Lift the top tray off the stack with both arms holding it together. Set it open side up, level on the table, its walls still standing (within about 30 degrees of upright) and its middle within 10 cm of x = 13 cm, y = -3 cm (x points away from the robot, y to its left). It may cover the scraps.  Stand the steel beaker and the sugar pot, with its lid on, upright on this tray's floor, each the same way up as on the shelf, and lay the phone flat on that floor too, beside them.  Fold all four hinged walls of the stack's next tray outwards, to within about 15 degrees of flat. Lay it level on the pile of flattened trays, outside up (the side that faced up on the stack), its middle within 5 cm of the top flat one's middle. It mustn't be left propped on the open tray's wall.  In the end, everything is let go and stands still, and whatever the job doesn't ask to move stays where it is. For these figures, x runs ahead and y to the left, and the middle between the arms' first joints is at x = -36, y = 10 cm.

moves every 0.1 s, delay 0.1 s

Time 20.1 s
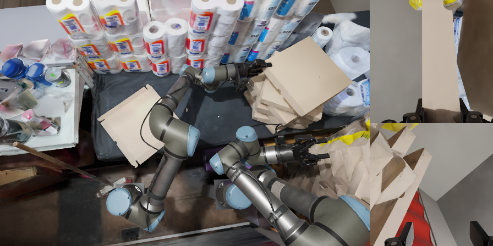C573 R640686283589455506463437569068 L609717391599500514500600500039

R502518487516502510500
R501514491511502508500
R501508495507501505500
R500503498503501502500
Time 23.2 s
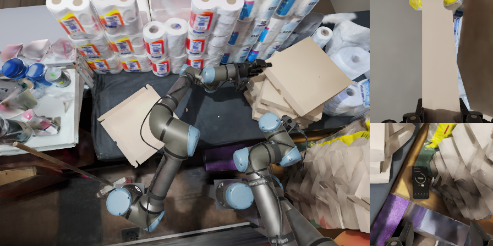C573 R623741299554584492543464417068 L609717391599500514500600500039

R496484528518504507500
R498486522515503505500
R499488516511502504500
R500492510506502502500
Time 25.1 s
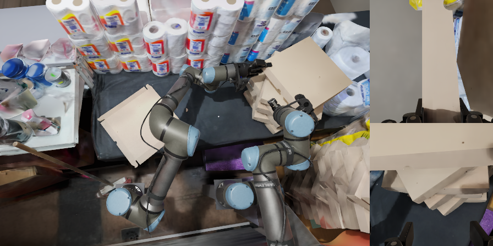C573 R607711334522583551563528427068 L609717391599500514500600500039

R468405539531476500500
R468395531533476498500
R469390520535477495500
R471386509536478492500
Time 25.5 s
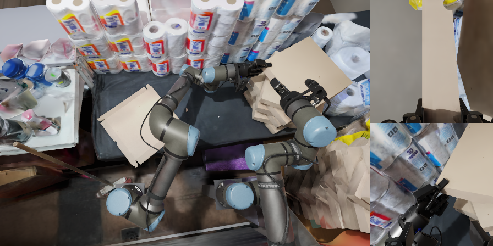C573 R595676348501556583580550466068 L609717391599500514500600500039

R474386497537481489500
R476389486537483487500
R477395475537485486500
R480404467535488485500
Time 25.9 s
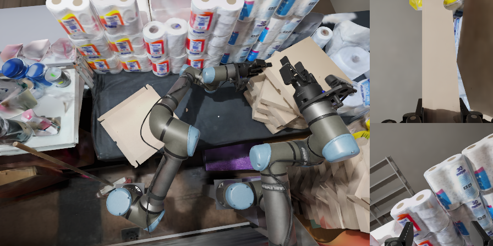C573 R585634346483513598590543510068 L609717391599500514500600500039

R482416463533491485500
R485427462530494486500
R487440462526495488500
R490453467521497490500
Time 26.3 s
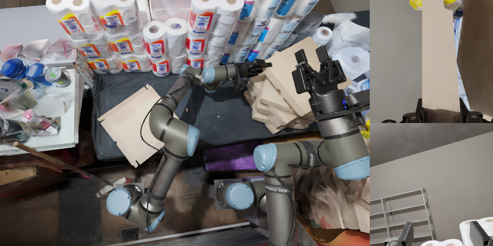C573 R579603333471478593593517533068 L609717391599500514500600500039

R493467474516498492500
R495481485510499495500
R498492494504500498500
R499498499
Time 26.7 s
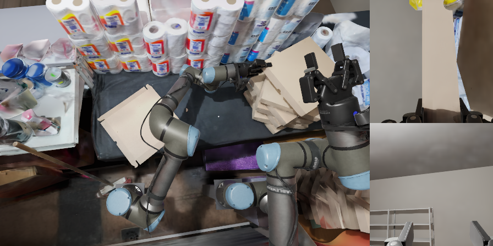C573 R576592324466464587593502537068 L609717391599500514500600500039

hold
hold
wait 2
L498499500499499500490
L495496499496499500490
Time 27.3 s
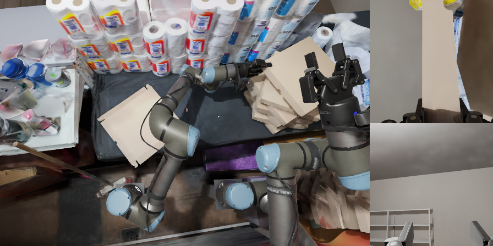C573 R576592324467463587593502537068 L609717391599500514500600500039

L490490499492498500490
L484483498488497499490
L479479496485495498490
L474476493481494497490
